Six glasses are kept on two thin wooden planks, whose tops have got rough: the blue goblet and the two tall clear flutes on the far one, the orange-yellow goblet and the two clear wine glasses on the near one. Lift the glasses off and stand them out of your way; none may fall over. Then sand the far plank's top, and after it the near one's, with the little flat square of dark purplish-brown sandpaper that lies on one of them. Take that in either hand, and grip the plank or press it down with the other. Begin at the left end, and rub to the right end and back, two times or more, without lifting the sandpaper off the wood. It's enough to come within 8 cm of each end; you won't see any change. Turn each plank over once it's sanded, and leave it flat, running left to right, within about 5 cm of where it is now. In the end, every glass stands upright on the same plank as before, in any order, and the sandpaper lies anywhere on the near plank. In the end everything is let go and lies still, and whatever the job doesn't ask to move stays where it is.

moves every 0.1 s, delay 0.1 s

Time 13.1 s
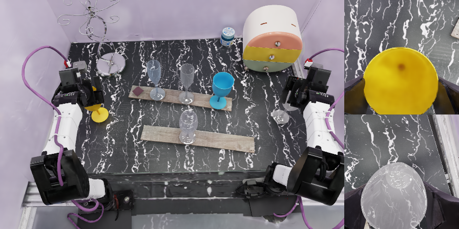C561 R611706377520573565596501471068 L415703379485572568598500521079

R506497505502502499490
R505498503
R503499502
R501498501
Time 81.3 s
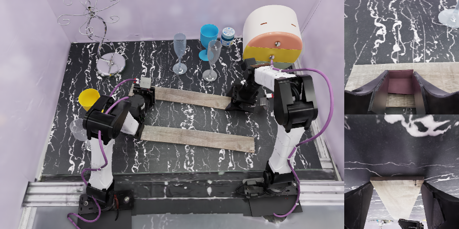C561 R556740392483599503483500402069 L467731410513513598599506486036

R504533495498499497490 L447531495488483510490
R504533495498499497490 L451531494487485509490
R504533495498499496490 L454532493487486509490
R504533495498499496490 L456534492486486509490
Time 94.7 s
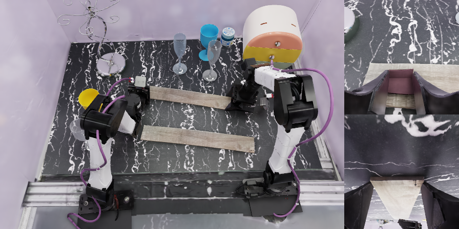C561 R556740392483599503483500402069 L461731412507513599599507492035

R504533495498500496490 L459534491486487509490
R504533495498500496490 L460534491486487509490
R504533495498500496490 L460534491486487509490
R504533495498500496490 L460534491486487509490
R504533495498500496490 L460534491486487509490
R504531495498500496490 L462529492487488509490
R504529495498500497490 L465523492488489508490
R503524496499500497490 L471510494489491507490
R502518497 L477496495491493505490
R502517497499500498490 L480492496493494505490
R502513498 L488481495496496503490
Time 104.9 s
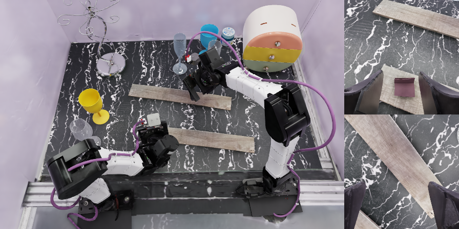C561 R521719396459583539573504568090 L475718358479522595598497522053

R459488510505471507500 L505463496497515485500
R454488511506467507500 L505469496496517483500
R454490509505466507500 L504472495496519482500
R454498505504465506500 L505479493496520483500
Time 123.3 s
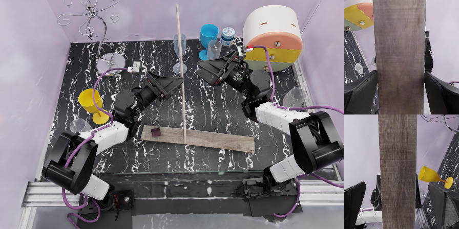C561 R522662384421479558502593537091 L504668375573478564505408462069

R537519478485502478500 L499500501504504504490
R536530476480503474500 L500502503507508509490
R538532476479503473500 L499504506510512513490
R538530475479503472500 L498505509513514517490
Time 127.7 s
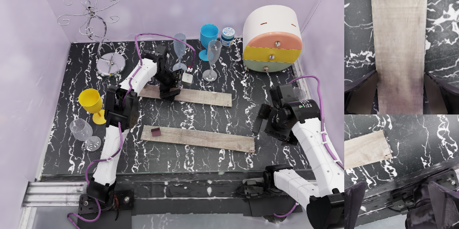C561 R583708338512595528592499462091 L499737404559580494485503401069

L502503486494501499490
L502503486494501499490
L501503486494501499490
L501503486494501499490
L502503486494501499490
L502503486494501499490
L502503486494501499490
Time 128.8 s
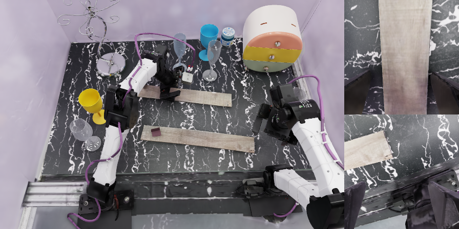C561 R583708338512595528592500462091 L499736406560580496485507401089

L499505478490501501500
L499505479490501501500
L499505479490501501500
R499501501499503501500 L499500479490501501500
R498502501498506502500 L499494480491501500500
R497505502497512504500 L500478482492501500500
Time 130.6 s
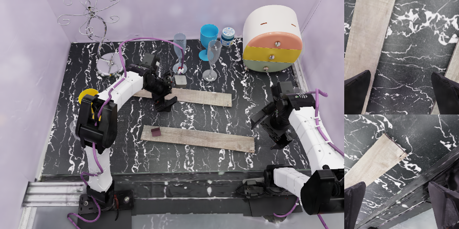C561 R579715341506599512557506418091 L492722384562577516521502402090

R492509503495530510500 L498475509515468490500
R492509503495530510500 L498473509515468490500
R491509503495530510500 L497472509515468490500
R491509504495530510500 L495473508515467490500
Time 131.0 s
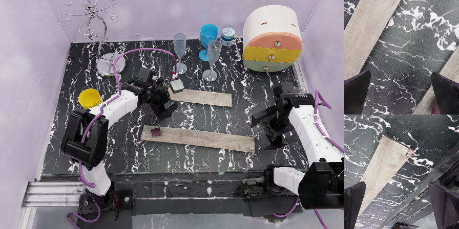C561 R577718342500600507534506406091 L490722380558573537546508412090

R491510504494530510500 L494474507515467489500
R492512504494531510500 L493474507515466489500
R492515504494531510500 L492473507515466489500
R493521503495527509500 L492472507515466489493
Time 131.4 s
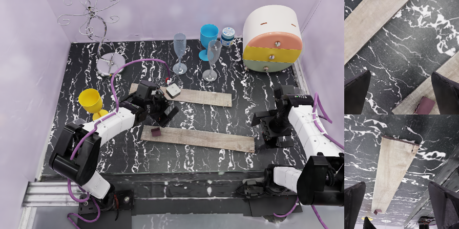C561 R575722343493600503508504400091 L488721375548567556567513427090

R493526504495523508500 L490473505515465489493
R495525503497516506500 L489474504515465489491
R497521504498511504500 L487474503515465488495
R498511505500507503500 L486474502515464488493
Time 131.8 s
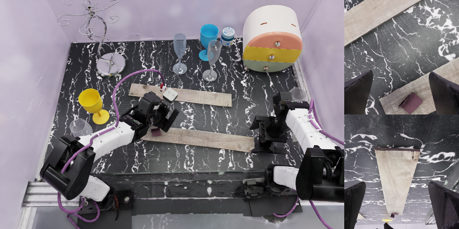C561 R574729343489599500493500400091 L486720371536561570582515444082

R499504505500505502500 L485474502515464488495
R499501503500504501500 L484474500515463488493
R499500500499504501500 L483476499515463488495
R499500498498503501500 L481478496515463488492
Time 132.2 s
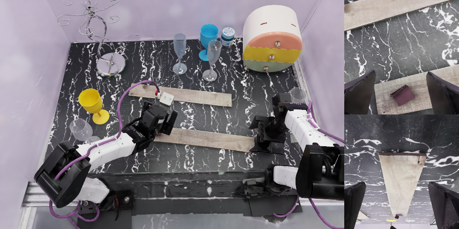C561 R574731345488599503490502401091 L483719366516553583595515472073

R499500497498503501500 L480479494515463488495
R499500496498502501500 L478484492515463488493
R499500496498502501500 L476490490514463489495
R499500496 L476500492511468491492
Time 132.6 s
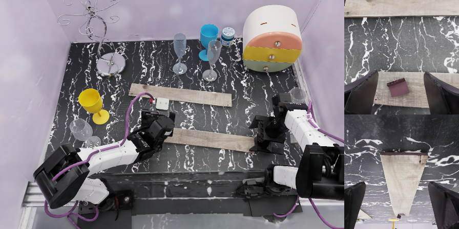C561 R573731345487599503488502401091 L481717361497544590600508499065

R500500496 L479506496509475494495
R500500497 L481510499507481497500
R500500497 L485509500506485499500
L490504502506488498500
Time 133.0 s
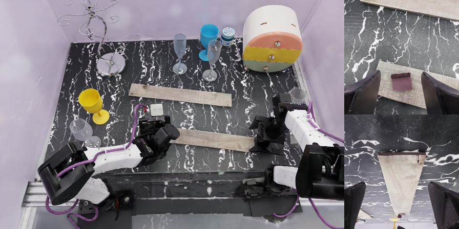C561 R573731344487599502487500401091 L477721359484541590599505515061

L493499504506491498500
L494499504505492498500
L495499505506493499500
L497500506506494499500
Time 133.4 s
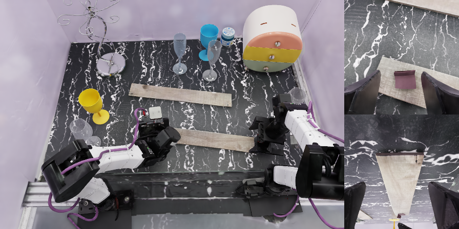C561 R573731344487599501487500401091 L476724358482541589598504518061

L497501506506494499500
L498497506506495498500
L499493506506495498500
L499491506506495498500
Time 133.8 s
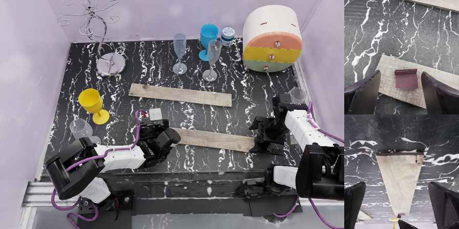C561 R573731344487599501487500401091 L476726358481541589598505519061

L498491506506495498500
L498491506506495499500
L498491506505495499500
L498492505505495499500
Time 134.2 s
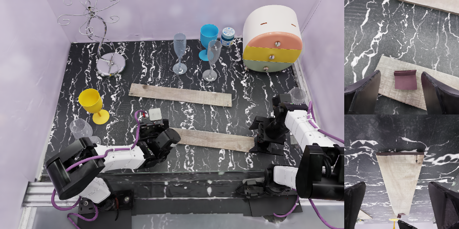C561 R573731344487599502487500401091 L476725359480539590598504520061

L499494504503496499500
L501494503503497499500
L502495503
L504495503
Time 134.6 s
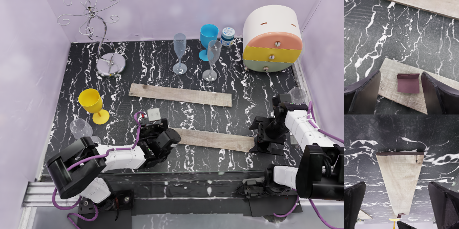C561 R573731344487599502487500401091 L474725359477536590597504524061

L504496502
L504497502
hold
hold
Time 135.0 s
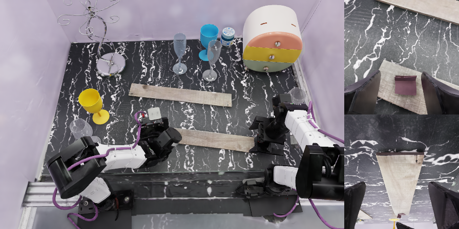C561 R573731344487599502487500401091 L475724360477536590597502524061

hold
R501503500 L501504500
R502507499 L503507501499502500500
R502511498 L504510501
R503513499 L506512502
R503513501 L505515501
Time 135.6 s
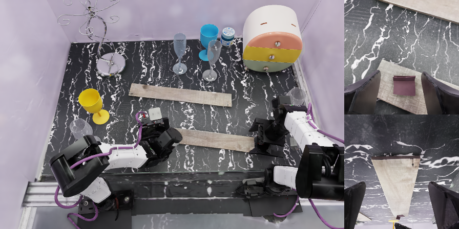C561 R574733342487599500487498401091 L476725360477536590597502524061

R503513503 L504516500
R502509504 L502512499
R502509505 L501510498
R502509505 L499511498
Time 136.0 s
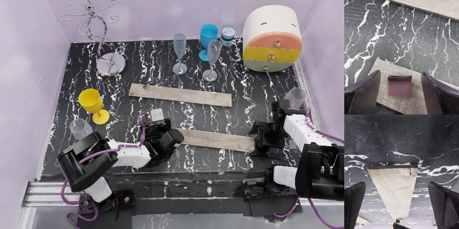C561 R574736342487599501486499401091 L477728361477535591597501524061

R501510504 L498512497498503501500
R501510504 L496512496498503502500
R501510504 L495511495498503502500
R501508504 L495510495497502502500
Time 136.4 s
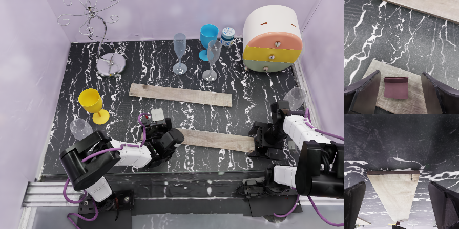C561 R574739342487599501486499401091 L478728362478534591597499524061

R501506504 L495510494497502503500
R501503504 L494511494497502503500
R501502503 L494510494497502503500
R501502502 L496508496497502502500
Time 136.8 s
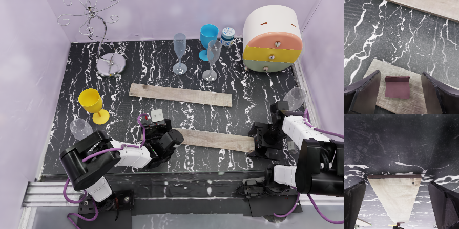C561 R574740342487599502486500401091 L477730361478535591597501523061

R501502502 L500503499
R501502502
R501501501
hold
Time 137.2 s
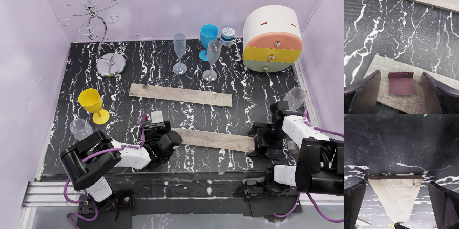C561 R574740342487599502487500401091 L477731360479537591598502521061

hold
hold
L500498501501500500490
L500497501501500500490
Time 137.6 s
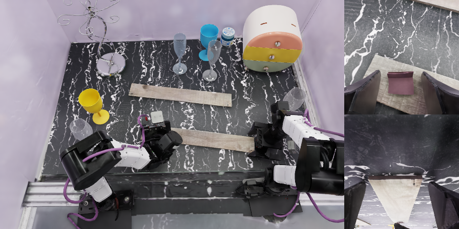C561 R574740342486599502487500401091 L477731360479537591598502521058

R500501500499500500460 L500497501500500500460
R500501500499500500460 L500498501500500500460
R500501500499500500469 L500498501500499500460
R501501499499500499482 L500498500500500500466
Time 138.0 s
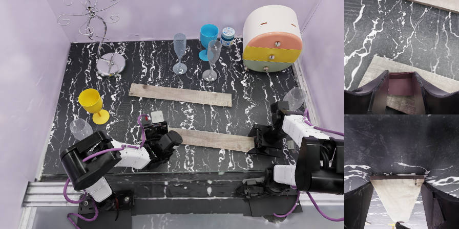C561 R574740343486599502487500401069 L477731360480537591598502521036

R501500500500500499482 L500498500500500500466
R501501499499500499482 L500498500500500500466
R501503499 L498499500501499500490
R501506499 L496500500502498500490
R501509499 L493502499504497501490
R501512498 L490503498505496501490
R501511499 L488506496504497502490
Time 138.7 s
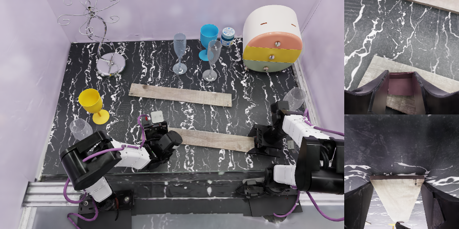C561 R574740343486599502487500401069 L477731360480536591598502521036

R501510499 L488507496502497504490
R501510500 L488510494499498505490
R501510500 L488511493498499506490
R501510500 L488514491497500507490
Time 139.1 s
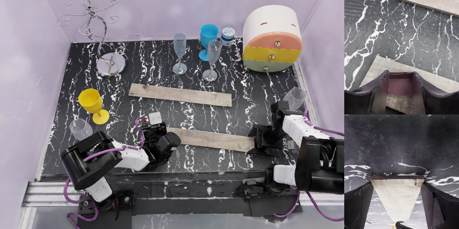C561 R574740343486599502487500401069 L476731360479534592597500522036

R501510500 L487516490495500508490
R502510500 L487517489495500509490
R502510500 L487517489494500509490
R502510500 L487517490494500509490
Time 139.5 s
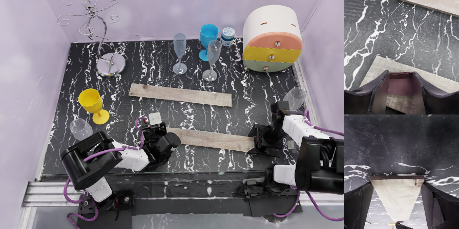C561 R574740343485599502488500401069 L476731360479534592597499522036

R501510500 L487517490494500509490
R502510500 L487516490494500509490
R502510500 L487516490494500509490
R502510500 L488516490495500508490
R502510500 L488515491495500508490
R502510500 L488515492495500507490
R502509500 L488515492495501507490
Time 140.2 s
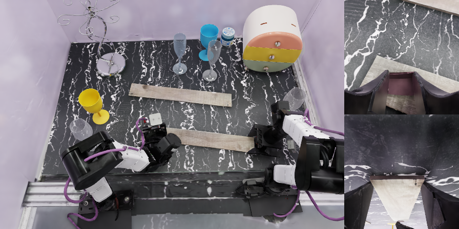C561 R574740343485599502488500401069 L476731360479533592597500523036

R502509500 L488515493494501507490
R502510500 L489515492494501507490
R502510500 L489515492494501507490
R502510500 L489515492494501507490
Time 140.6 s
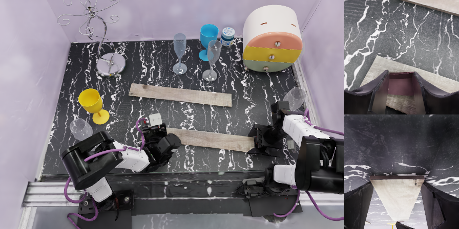C561 R574740343485599502488500401069 L476731359479533592597500523036

R502510500 L493513492496500504490
R502510500 L497511492497500501490
R502510500 L506508491499499496490
R502510500 L515504491501499491490
R502510499 L524504491501500491490
R502510499 L533503492500502491490
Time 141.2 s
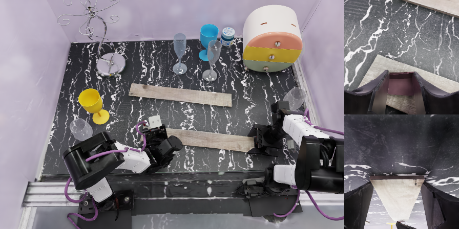C561 R574740343485599502489500401069 L476731358475529592596498527036

R502510499500502498490 L542503494498504492490
R502510499500502498490 L548504494497506491490
R502510499500502498490 L553503494496507489490
R502510499500502498490 L555503494496507488490
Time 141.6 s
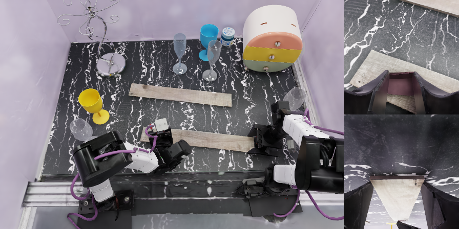C561 R574740343485599502489500401069 L482731356473527593596501527036

R502511499499502498490 L556503494496508488490
R502511498499502498490 L556503495496508488490
R502511498499502498490 L555503495495507488490
R502510499500502498490 L556503495495507488490
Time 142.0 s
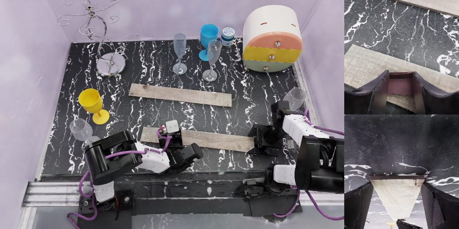C561 R574740343485599502489500401069 L492731355476526594597501525036

R502510499500502498490 L557504494494508488490
R502510499499502498490 L555504493494508488490
R502511499499502498490 L554505493493509489490
R502511498499502498490 L555505493493509489490
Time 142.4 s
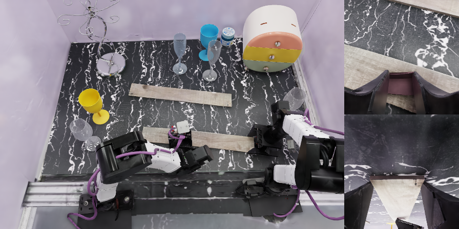C561 R574740343485599502489500401069 L502731355479527594598501521036

R502510499500502498490 L555506492493510489490
R502510499500502498490 L555506492493511489490
R502510499499502498490 L555506492493511489490
R502511499499502498490 L557506492492512488490
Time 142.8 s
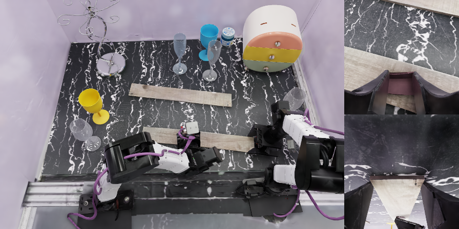C561 R574740343485599502489500401069 L509731354482527595598501518036

R502510499499502498490 L559505492492513487490
R502510499500502498490 L559505492492514486490
R502510499500502498490 L559505491493514486490
R502510499500502498490 L562505491493515486490
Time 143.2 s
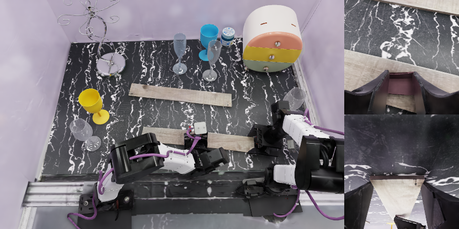C561 R574740343485599502489500401069 L517731354487528595599502513036

R502510499499502498490 L564505490493516486490
R502510499499502498490 L565505489492517486490
R502511499499502498490 L564506488492518486490
R502510499500502498490 L564506488492518487490
